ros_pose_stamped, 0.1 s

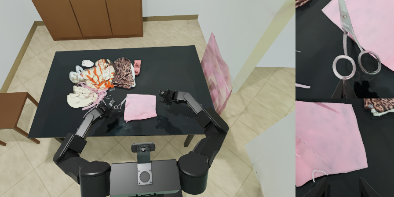R 564 -142 153, 41 64 -65, 91 -32 26, 37. L 533 209 92, 57 -43 -70, -73 -65 -20, 3. Camera -121 -8 1211, 55 -3 -84, -7 -100 0
right_pose: {position: {x: 0.5638, y: -0.1419, z: 0.1531}, orientation: {x: -0.710, y: -0.568, z: -0.395, w: 0.133}}
right_gripper: {position: 0.0367}
left_pose: {position: {x: 0.5329, y: 0.2087, z: 0.0923}, orientation: {x: 0.825, y: -0.412, z: 0.381, w: 0.070}}
left_gripper: {position: 0.0026}

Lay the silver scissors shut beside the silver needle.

right_pose: {position: {x: 0.5612, y: -0.1195, z: 0.1572}, orientation: {x: -0.670, y: -0.610, z: -0.395, w: 0.147}}
right_gripper: {position: 0.0376}
left_pose: {position: {x: 0.5395, y: 0.1778, z: 0.1063}, orientation: {x: 0.784, y: -0.482, z: 0.382, w: 0.081}}
left_gripper: {position: 0.0000}
